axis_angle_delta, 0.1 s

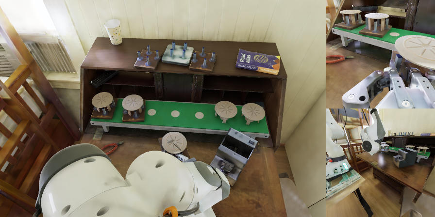R 408 -207 137, 92 32 -25, 32 -95 -1, 17. Camera -18 -202 947, 64 -1 -77, -6 -100 -4

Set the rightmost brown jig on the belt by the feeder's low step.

position: -4.7 -0.9 -0.3; rotation: -0.63 -0.70 0.34 1.6; gripper: 0.0
